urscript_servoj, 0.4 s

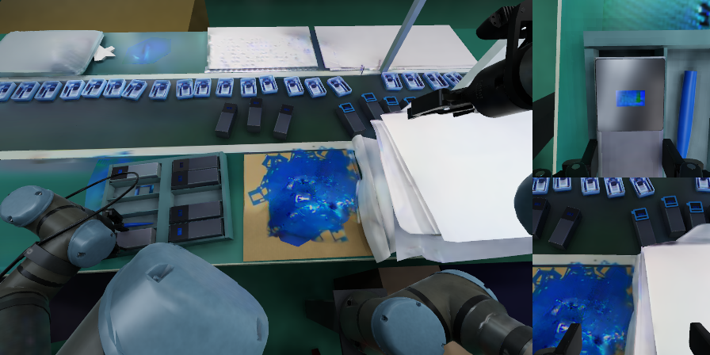R joints -72 -54 -111 -77 83 14, 378 -343 427, 50 1 -87, 3 -100 1, 88. L joints -31 -66 -151 -54 89 -37, 243 425 53, 2 0 -100, 99 11 2, 55. Camera 72 -1 750, 47 -3 -88, -4 -100 1
servoj([-1.2530, -0.9448, -1.9359, -1.3507, 1.4443, 0.2480]) # right
rq_move(0) # right
servoj([-0.5392, -1.1552, -2.6311, -0.9421, 1.5456, -0.6471]) # left
rq_move(95) # left

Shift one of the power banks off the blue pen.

servoj([-0.5344, -1.1587, -2.6278, -0.9502, 1.5419, -0.6420]) # left
rq_move(51) # left
